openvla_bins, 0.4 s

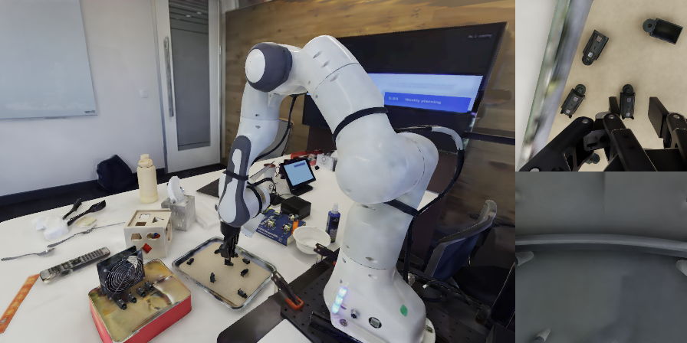R -103 320 928, -5 94 33, -29 30 -91, 34. Camera 664, 6 -94 -35

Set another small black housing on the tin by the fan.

129 132 128 128 128 128 100
